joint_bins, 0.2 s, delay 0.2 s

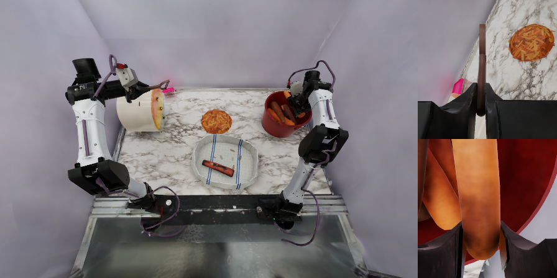R joints -9 122 119 -61 6 -36, 476 -421 162, 41 -17 -90, 36 -87 33, 36. L joints 21 86 100 -54 69 64, 372 294 381, 59 -77 -24, -78 -46 -43, 10. Camera -110 16 853, 49 3 -87, 7 -100 0

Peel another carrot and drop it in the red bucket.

128 128 127 129 128 128 0 127 126 126 123 127 126 0
